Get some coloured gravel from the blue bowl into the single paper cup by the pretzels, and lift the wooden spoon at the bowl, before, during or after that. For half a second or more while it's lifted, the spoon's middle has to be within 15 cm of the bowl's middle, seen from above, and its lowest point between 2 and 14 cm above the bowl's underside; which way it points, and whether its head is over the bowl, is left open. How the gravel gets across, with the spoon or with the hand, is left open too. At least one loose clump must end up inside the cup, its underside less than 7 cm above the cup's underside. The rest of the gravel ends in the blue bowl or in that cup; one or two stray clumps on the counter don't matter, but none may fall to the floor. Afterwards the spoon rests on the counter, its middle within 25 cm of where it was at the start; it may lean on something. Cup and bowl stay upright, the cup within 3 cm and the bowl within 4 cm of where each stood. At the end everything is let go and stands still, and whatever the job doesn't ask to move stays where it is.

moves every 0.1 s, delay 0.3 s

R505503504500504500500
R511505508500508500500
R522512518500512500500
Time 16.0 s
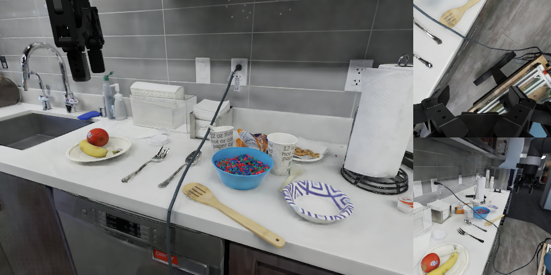C523 R451513348502600500515500401085

R529516524500514501500
R540524533500516501500
R546527537500517501500
R550532541500519500500
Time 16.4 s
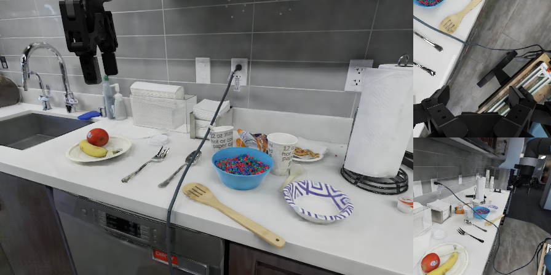C523 R458516353502600500503500400085

R550534541500519501500
R550536541500520501500
R549537541500520501500
R548539541500521500500
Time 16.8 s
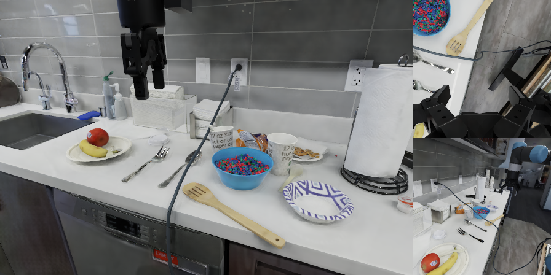C523 R473525365502600500483500402085

R548540540500521501500
R547542539500520501500
R546543538500519501500
R544546537500517501500
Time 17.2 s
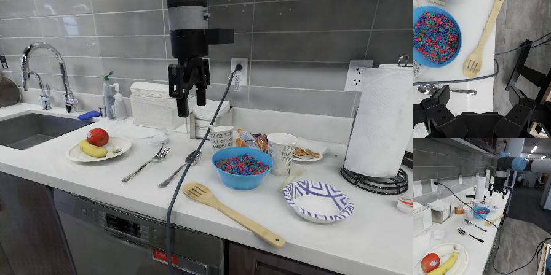C523 R494540381501600500455501411085

R543546536500517501500
R536544531500515501500
R531542527500514501500
R522537520500509501500
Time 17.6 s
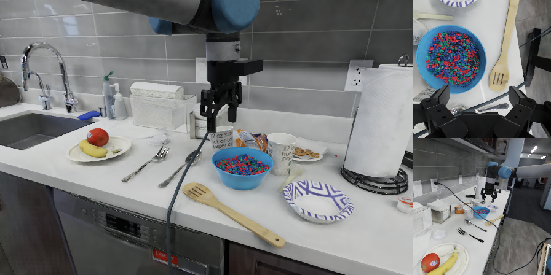C523 R509553393501600500437500422085

R516533515500505500500
R508525509
R503520505
R500512502
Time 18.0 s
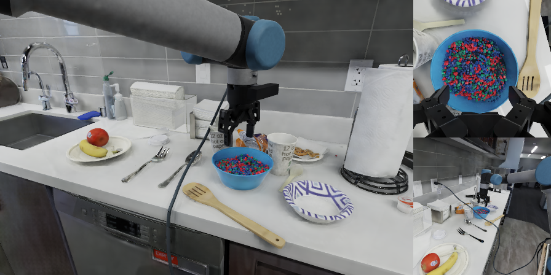C523 R520567401500600500426500433085

R498508500
R498504500
R498504500
R498503500
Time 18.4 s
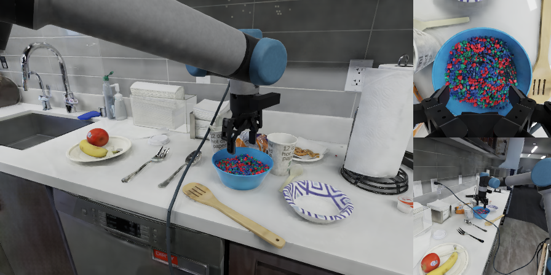C523 R522572403501600500426501433085

R498503500
R498502500
R499502500
hold
hold
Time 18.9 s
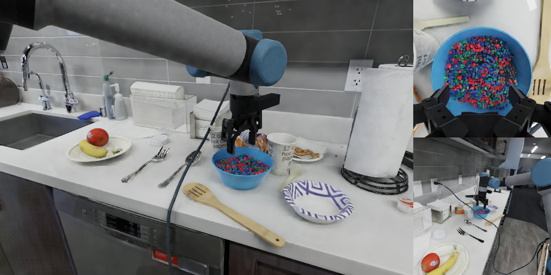C523 R522573403501600500426501433085

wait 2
R501502502500500501481
R503504503500500501481
R506507507500500500463
R509509509500500500478
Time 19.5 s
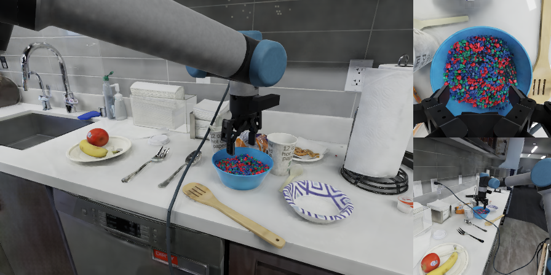C523 R522573403500600500426500433085

R511512511500500500463
R511513510500500500478
R507512508500500499472
R505511506500500499487
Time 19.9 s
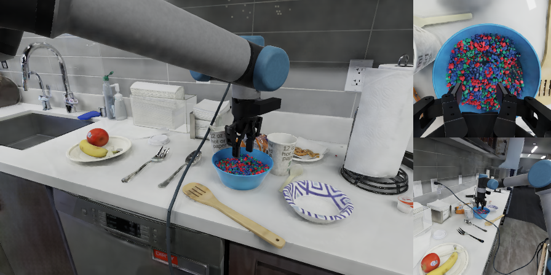C523 R524577406499600500426499433046

R503507503500500499491
R503506502
R502502501
R502501501
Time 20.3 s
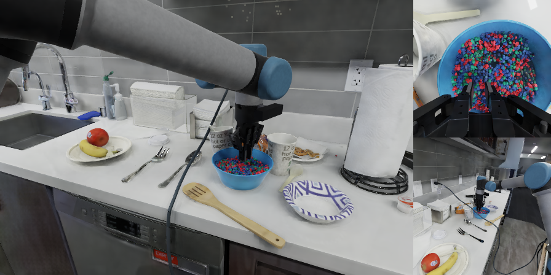C523 R526581408499600499426499433018

hold
hold
R501500500
R502500500
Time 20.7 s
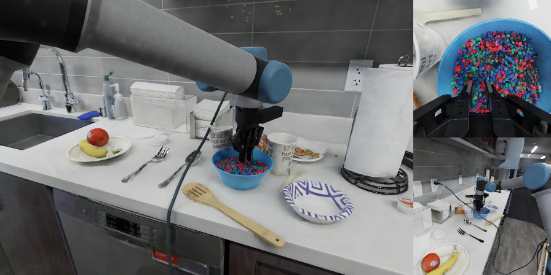C523 R526582408500600499426499433018

R501501500
R501502500
R501503500
R501503500
R500503499
R500503499
R500504499
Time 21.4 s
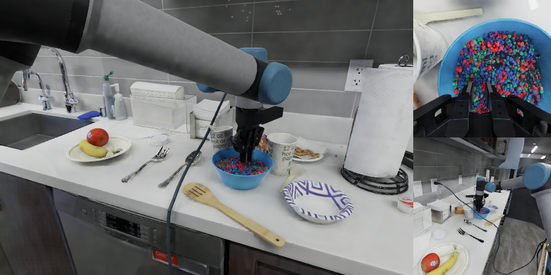C523 R527583408500600500426500433018

R500504500
R500503499
hold
hold
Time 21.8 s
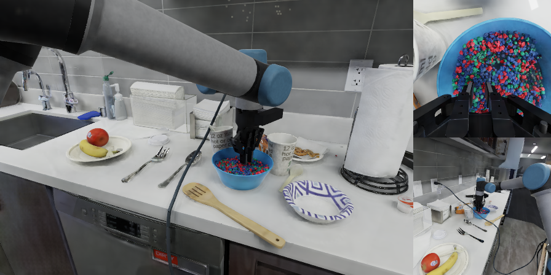C523 R527584408500600500426500433018

hold
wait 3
R500500500500501500482
R500500500500501500482
R500500500500500500482
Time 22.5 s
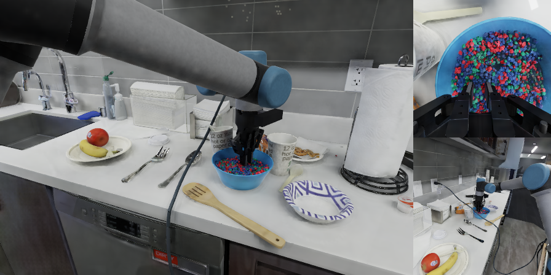C523 R526584408500600500426500433018

R500500500500500500489
R500494500500500500489
R500488500500500500489
R502474500
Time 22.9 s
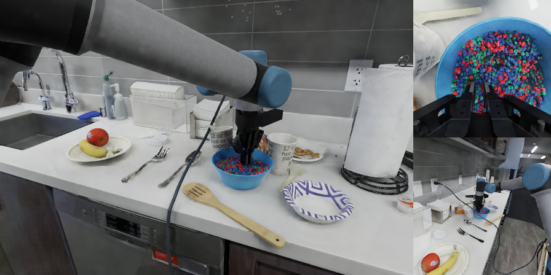C523 R526584408500600499425500433011

R504464501
R512452502
R519447503
R534450505
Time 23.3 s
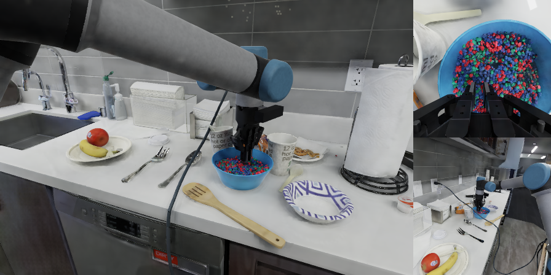C523 R527578408499600499426499433011

R543459507
R552478508
R553493508500499500490
R541515506
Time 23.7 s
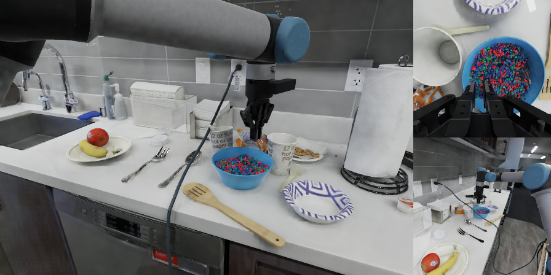C523 R535563409500600499426499433011

R527529504
R511534501
R506530501500499500490
R501522500
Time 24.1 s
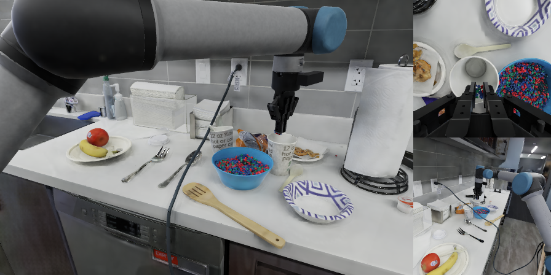C523 R552562412500600499426500433011

R500517500
R500509500
R500504500
hold
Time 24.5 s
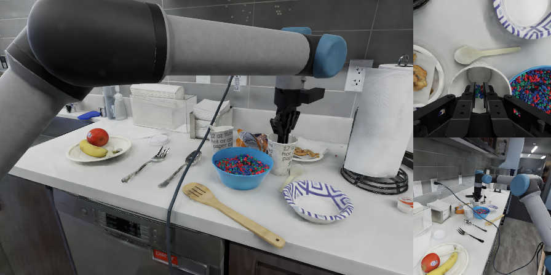C523 R554572412500600500427500432011

hold
hold
R500500500500500500514
R500500500500500500507
R500500500500500500507
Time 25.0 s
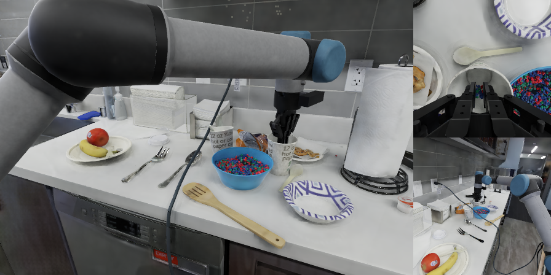C523 R554573412500600500427500432011

hold
R500493500
R500485499
R493473492
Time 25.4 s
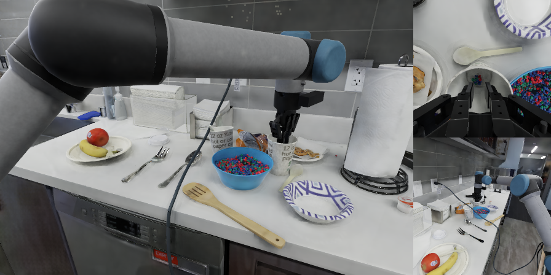C523 R554573412500600499427500432018

R487465484
R472469466
R462479453
R453494443501499500507
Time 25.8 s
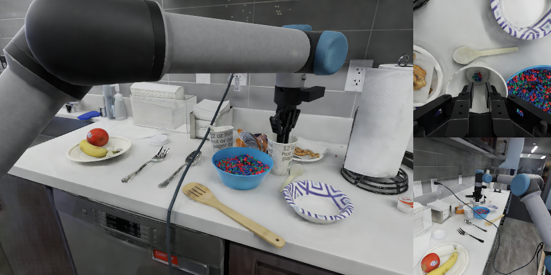C523 R552567410499600499427499432018

R454498444501499499507
R454507444501499499512
R454511444500500499506
R456519446501499499510
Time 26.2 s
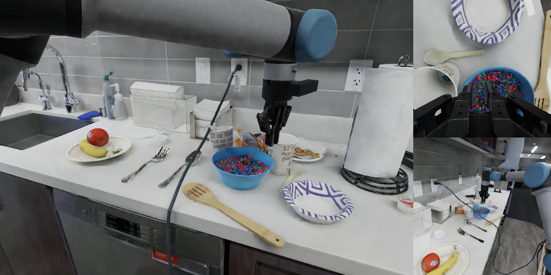C523 R539564394499600499427499432021

R457524448500499500505
R465531458501499499505
R472534466
R484535480
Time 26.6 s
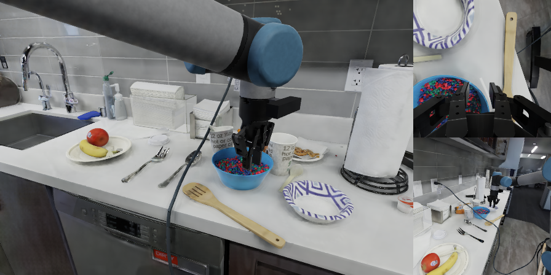C523 R522570374499600499428499431033

R491532488
R497524497
R498518499
R499508500
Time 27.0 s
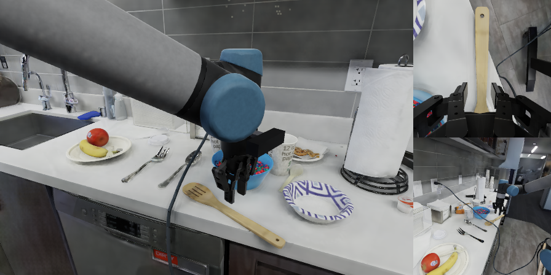C523 R513584362500600500428500431035

R499503500
hold
hold
hold
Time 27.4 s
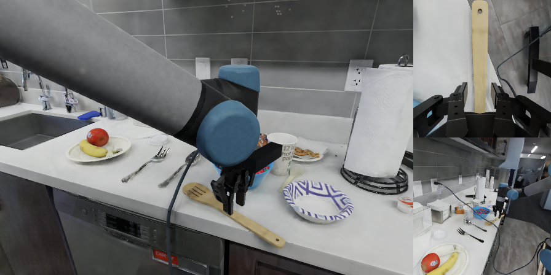C523 R512589362500600500428500431035

R499504500
R500508500
R500510500
R500509500
R499508500
R500507500
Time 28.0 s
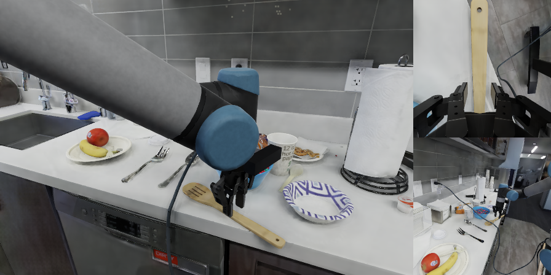C523 R512591362500600500428500431035

R500504500500500501465
R500502500500500501465
R500501500500500500466
R500501500500500500478
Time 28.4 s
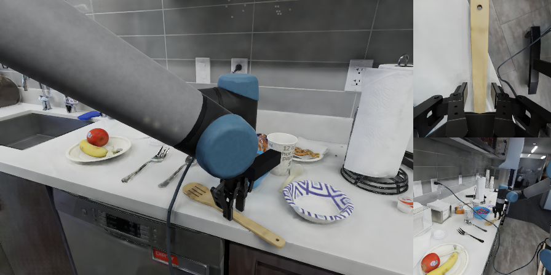C523 R512593362500600500428500431035

R501495501500500500478
R502490501500500501478
R509483505
R514479508
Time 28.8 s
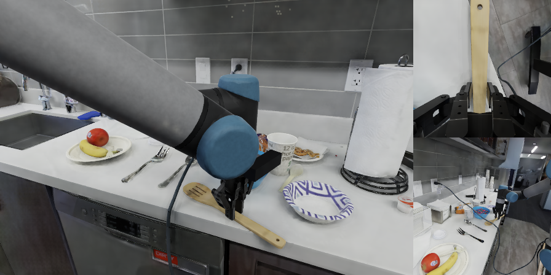C523 R512593362500600500428500431022

R514481508
R510487506
R505494503
R503497502
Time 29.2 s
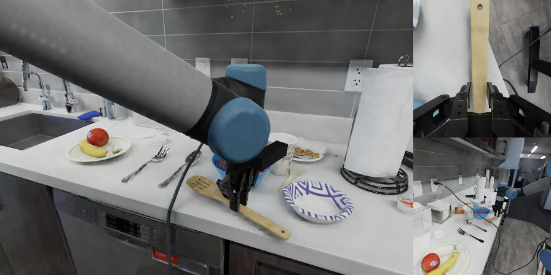C523 R516586364499600500428500431022

hold
hold
hold
hold
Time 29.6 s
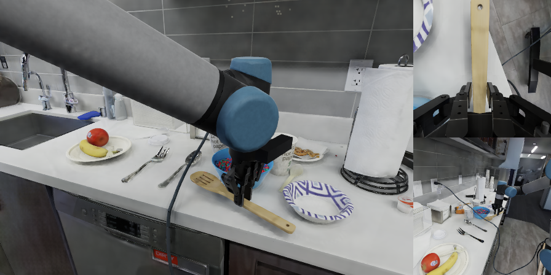C523 R518585364499600500428500431022

R500506501
R500512501
R499517500
R499519500
R499516500
R499513500
R499506500
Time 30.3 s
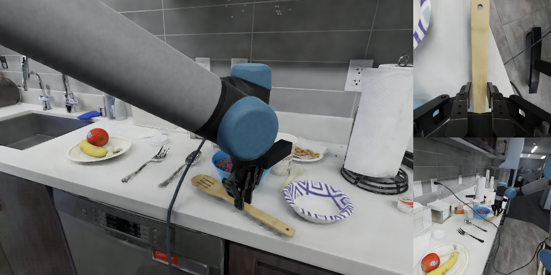C523 R518589364499600500428500431022

R499504500
R499501500500500500514
R499501500500500500513
R499501500500500500513
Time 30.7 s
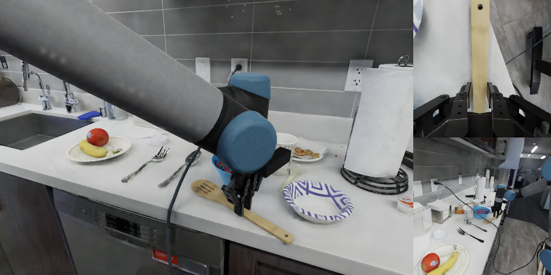C523 R518592364499600500428500431022

R499501500500500500507
R499494500
R499486499
R497470499
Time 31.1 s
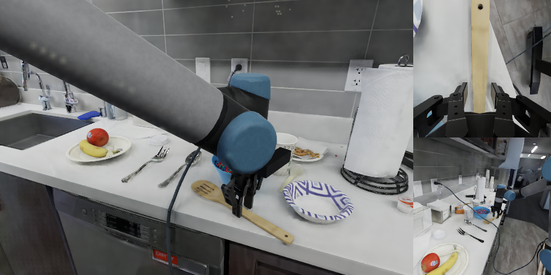C523 R518593364499600500428500431035

R495458499
R490450497
R485449496
R482456495
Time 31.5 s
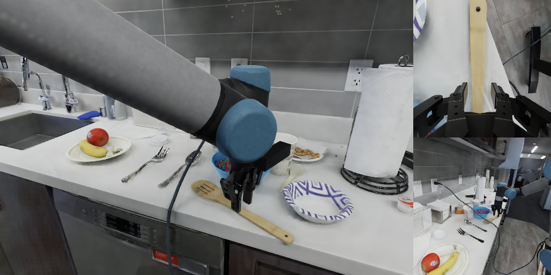C523 R516585364499600500428499430035

R483463496
R487476496
R489483497
R495491498
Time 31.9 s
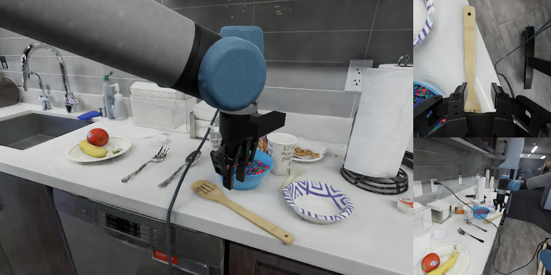C523 R510570363499600500428499431035

R497495499
R500498500
R500498500
R500497500
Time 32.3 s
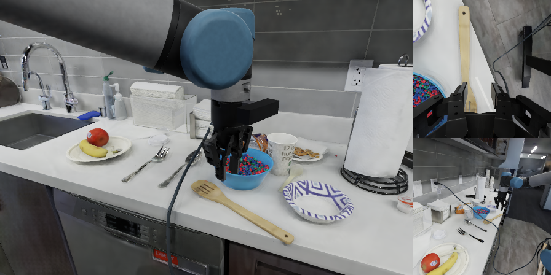C523 R508566362499600500428499430035

R500498500
hold
hold
hold
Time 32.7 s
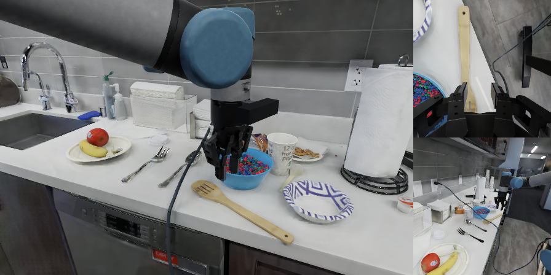C523 R508566362499600500428500430035

hold
hold
hold
hold
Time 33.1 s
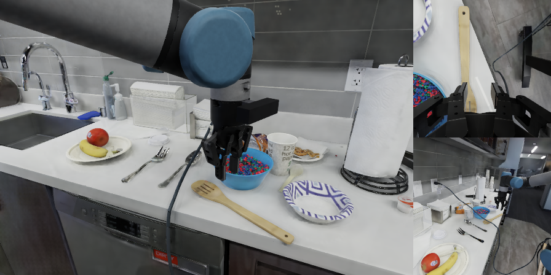C523 R508566362499600500428500430035

hold
hold
hold
hold
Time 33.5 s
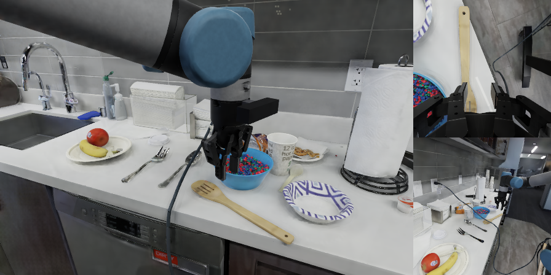C523 R508566362499600500428500430035

done
